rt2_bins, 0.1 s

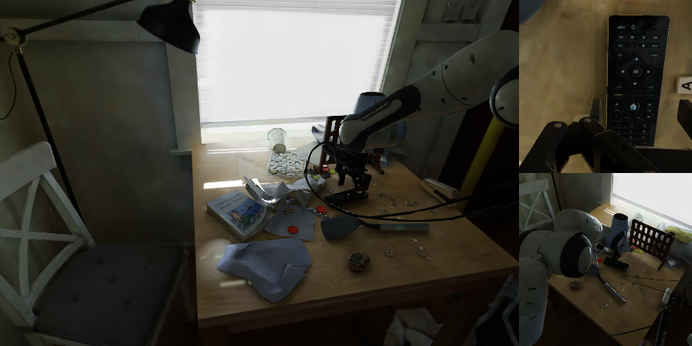R 653 -245 47, 2 0 -100, 94 -33 1, 75. Camera 282 607 646, 58 -62 -53, -72 -70 3

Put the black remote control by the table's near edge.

0 128 128 125 128 128 128 40
